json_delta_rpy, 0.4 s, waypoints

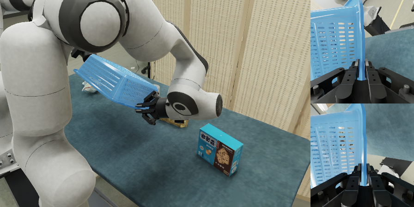R 404 -95 208, -19 91 -38, -57 -41 -71, 10. L 441 267 207, -38 -84 -38, -46 53 -71, 10. Camera -112 -692 754, 59 59 -55, 70 -71 0

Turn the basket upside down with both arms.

{"right": {"position": {"x": -7.3, "y": -1.7, "z": -54.3}, "rotation": {"roll": -6.2, "pitch": -12.8, "yaw": 3.1}, "grip": 0.00}, "left": {"position": {"x": -6.1, "y": -0.3, "z": -51.5}, "rotation": {"roll": 3.4, "pitch": -14.2, "yaw": -2.4}, "grip": 0.00}}
